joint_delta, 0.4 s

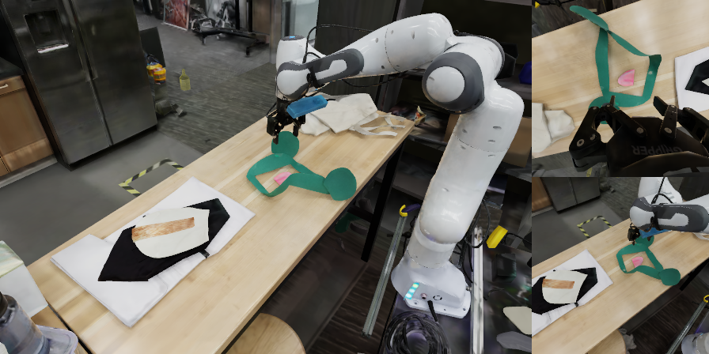R joints -4 -3 -14 -120 1 119 9, 515 -167 183, 1 2 -100, 47 88 2, 84. Camera 132 776 838, 34 -70 -63, -90 -44 1

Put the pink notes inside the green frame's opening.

R505503498498488505511500
